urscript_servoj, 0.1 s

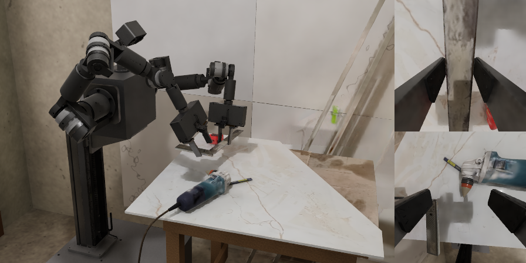R joints 48 83 129 98 123 -32 -104, 423 -166 160, 40 20 -90, -14 -95 -27, 81. L joints -11 93 147 59 91 113 30, 431 88 92, -2 -21 -98, -99 11 0, 37. Camera 946 -1679 806, -32 88 -34, 94 34 0
servoj([0.8305, 1.4450, 2.2460, 1.7140, 2.1542, -0.5655, -1.8204]) # right
rq_move(15) # right
servoj([-0.1965, 1.6311, 2.5623, 1.0294, 1.5806, 1.9742, 0.5182]) # left
rq_move(146) # left

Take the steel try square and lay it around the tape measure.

servoj([0.7596, 1.3872, 2.2728, 1.5610, 2.3113, -0.7296, -1.6858]) # right
rq_move(13) # right
servoj([-0.1998, 1.6102, 2.5713, 0.9724, 1.5299, 2.0239, 0.8829]) # left
rq_move(209) # left
